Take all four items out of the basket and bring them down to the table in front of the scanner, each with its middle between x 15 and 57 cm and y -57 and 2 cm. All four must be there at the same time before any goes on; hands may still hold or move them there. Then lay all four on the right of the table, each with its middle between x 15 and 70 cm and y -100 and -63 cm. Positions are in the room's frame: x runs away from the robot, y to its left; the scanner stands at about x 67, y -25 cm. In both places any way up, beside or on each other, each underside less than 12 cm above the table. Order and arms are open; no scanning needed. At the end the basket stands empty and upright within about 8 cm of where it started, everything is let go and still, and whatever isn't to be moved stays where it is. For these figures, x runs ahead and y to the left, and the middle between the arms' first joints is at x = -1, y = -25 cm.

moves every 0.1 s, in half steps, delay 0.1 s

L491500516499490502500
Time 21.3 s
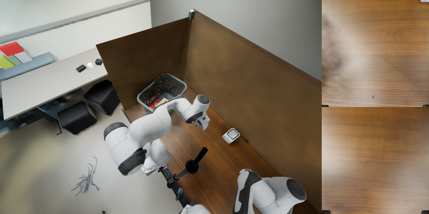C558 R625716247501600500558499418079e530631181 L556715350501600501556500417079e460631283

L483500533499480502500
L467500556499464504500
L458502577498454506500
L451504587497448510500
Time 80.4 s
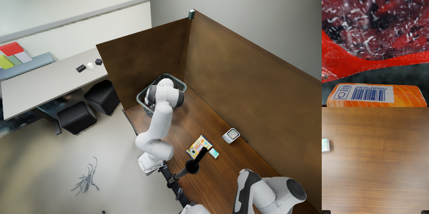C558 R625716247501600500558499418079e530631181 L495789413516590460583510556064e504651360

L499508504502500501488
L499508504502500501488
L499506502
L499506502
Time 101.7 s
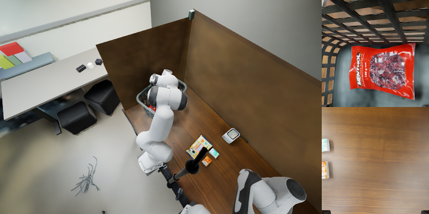C558 R625716247501600500558499418079e530631181 L492758436471591471553540574078e507644352

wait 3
L495526503495500506500
L491552511492500509500
L486580519490498515500
L484600528487498518500
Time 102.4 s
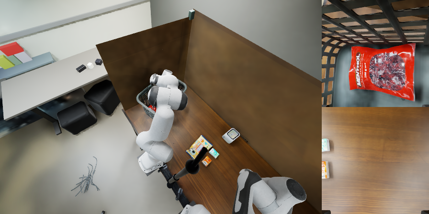C558 R625716247501600500558499418079e530631181 L492760436470591470553542574078e508645353

L485596529489498519500
L488590529490496518500
L491580526491496516500
L494568519494496510500
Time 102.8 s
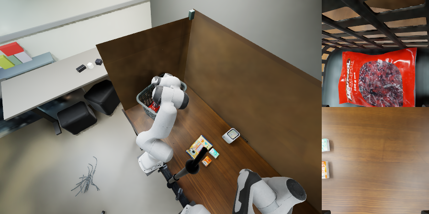C558 R625716247501600500558499418079e530631181 L490775439462586465550551570078e512656362

L495558512495494509500
L491548498498494506500
L488540487498494506500
L482526472499494504500
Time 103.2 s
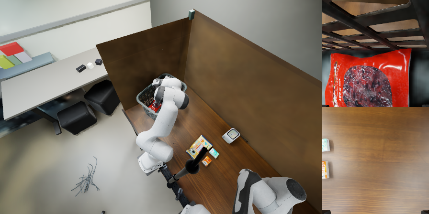C558 R625716247501600500558499418079e530631181 L489782439460584462548554569078e514662366

L480516459499494504500
L476508445499494504500
L473504437502496504500
L472492434502496504500
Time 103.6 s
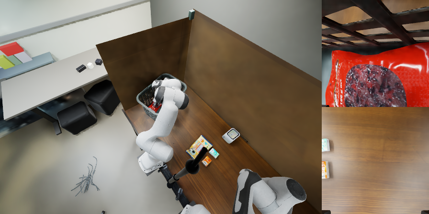C558 R625716247501600500558499418079e530631181 L486786434460581458546557568078e514662366

L474478432503498505500
L478460434500498506500
L481446442501500508500
L485434450501502508500
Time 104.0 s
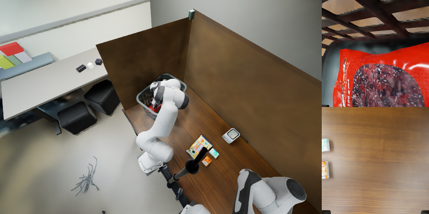C558 R625716247501600500558499418079e530631181 L483784427461581456545558568078e514659363

L488428453499502510500
L486430451499502510500
L485434450498500511500
L482442447498500511500
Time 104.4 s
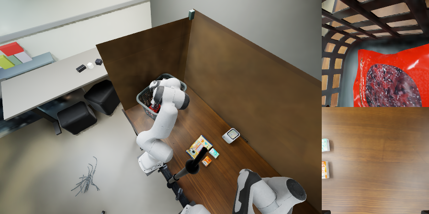C558 R625716247501600500558499418079e530631181 L482776424459580455544560567078e513653359

L482448447497500510500
L481460452499502510500
L480470456501502508500
L480476459501502508500
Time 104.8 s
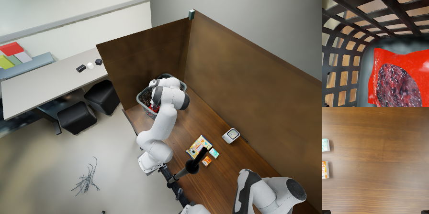C558 R625716247501600500558499418079e530631181 L480771419458578454543562566078e511649356

L483482464502502507500
L485484471503502508460
L488486477503502508460
L490486481503504508460
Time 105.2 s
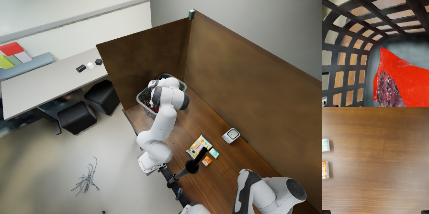C558 R625716247501600500558499418079e530631181 L479770417459578453543562566041e511647354

L492486482503504508460
L493488481503504508480
L493488483503502505483
L493490486503502503484
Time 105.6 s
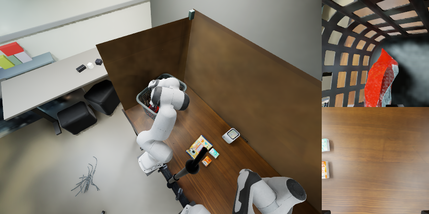C558 R625716247501600500558499418079e530631181 L479770417456577454542563566016e511647354

L494494489500500500484
L494498495
hold
L497502503
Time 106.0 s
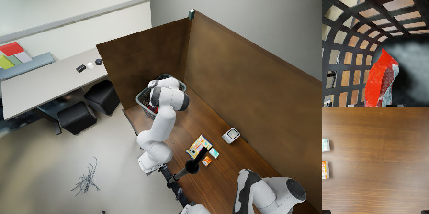C558 R625716247501600500558499418079e530631181 L478768414456577455541562566015e510645352

L499504504
L499504504
L499504504
L499504504
L499504504
L499504504
L499504504
L499504504
L499504504
L500504506
L502504504
L506474508
L512444510500502497490
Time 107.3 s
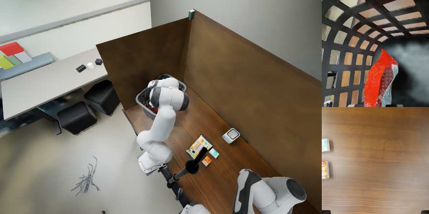C558 R625716247501600500558499418079e530631181 L478768415456577454541563566015e509644352

L511442509
L516420509502502494490
L520402507504502493490
L523386507505504491490
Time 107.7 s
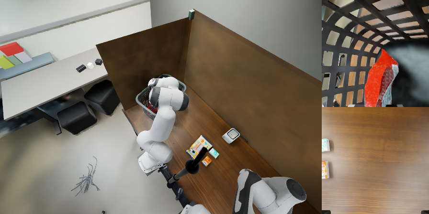C558 R625716247501600500558499418079e530631181 L478763416456577454542563565015e508643350

L523398504505504491490
L524396502505504491490
L526396501503504490490
L526392501502504491490
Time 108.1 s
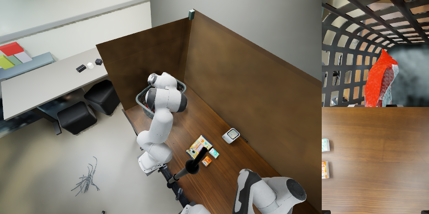C558 R625716247501600500558499418079e530631181 L480749418458579455544561565015e504638344

L524408500504504493490
L524406500504504493490
L524402500504504493490
L526394501502504491490
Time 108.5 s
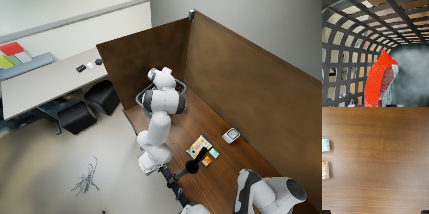C558 R625716247501600500558499418079e530631181 L483737419459580456546560565015e501634339

L523408501502504491490
L523406501502504491490
L523404501502504491490
L523396501502504491490
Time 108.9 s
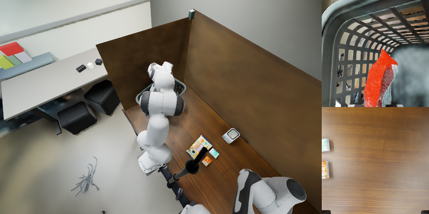C558 R625716247501600500558499418079e530631181 L485725421461581456548559565015e498632335

L521410500504504493490
L527408497505504491490
L532406491503506490490
L536398489503506490490
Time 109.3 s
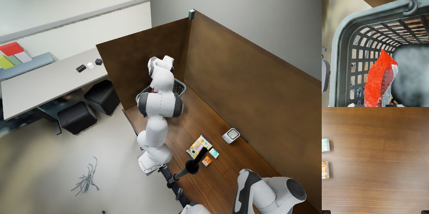C558 R625716247501600500558499418079e530631181 L487714422462582457549557566015e497631332

L533414489503506490490
L546422474501506493490
L558432457500506494490
L570436444497508497490
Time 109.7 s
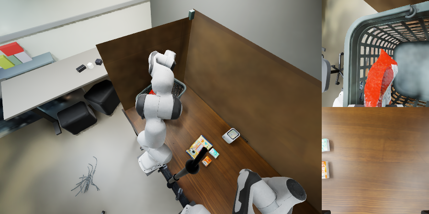C558 R625716247501600500558499418079e530631181 L490703421464583458552556565015e495629329

L560448452500506497490
L562462443500504500490
L563474436500504503490
L568482424
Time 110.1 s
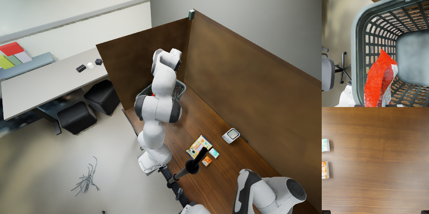C558 R625716247501600500558499418079e530631181 L499697415462582457554558562015e494628325

L557490430499504502490
L558494423
L559496416499504502490
L565496409
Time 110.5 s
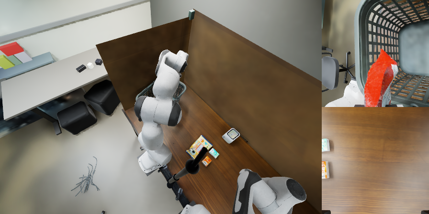C558 R625716247501600500558499418079e530631181 L509696407458579456553561559015e494627322

L556496419498502499490
L559496416498502499490
L562496413497500497490
L568498406495500496490
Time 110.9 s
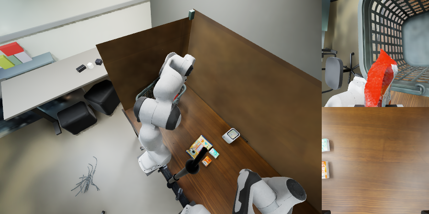C558 R625716247501600500558499418079e530631181 L516696398454577456552564556015e493626319

L559498416497500495490
L562502413497500495490
L563506412497500495490
L569510404495498496490
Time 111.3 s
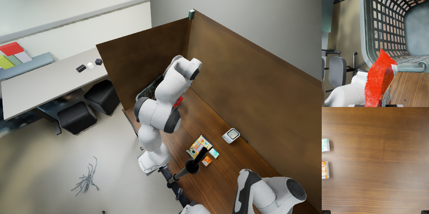C558 R625716247501600500558499418079e530631181 L525696390451575455552566554015e493626317

L557508415495498496490
L557514415495498496490
L557522415494498498490
L561528410494498498490
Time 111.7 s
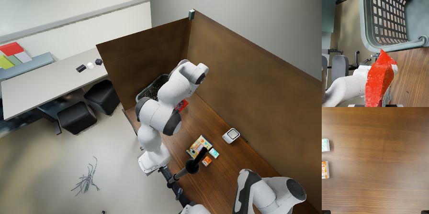C558 R625716247501600500558499418079e530631181 L534699381449573454552568552015e494626316

L551524422494498498490
R506496484500506500500 L554532425494498498490
R510492469500510500500 L556542429493496499490
R514488454500516500500 L561554426493494499490
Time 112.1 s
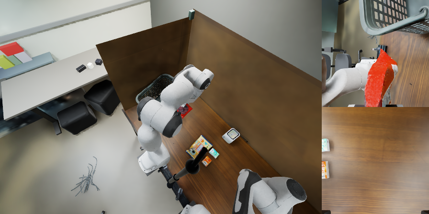C558 R625716246501600500557499418079e529631181 L540703372447571453551571549015e496626315

R512488455500516500500 L555550439494496500490
R512482447500518500500 L557558440494496500490
R510480440498518499500 L558562439494496500490
R512478431497522500500 L563568436493494502490
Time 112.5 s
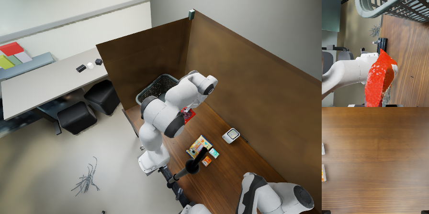C558 R628715241500600501550501414079e528632182 L547710365445568451549573547015e500627316

R510480440496518499500 L551556444494494500490
R511480438496518499500 L552558442495496503490
R511480438496520499500 L557558440494496500490
R512478431496522499500 L562564434493494502490
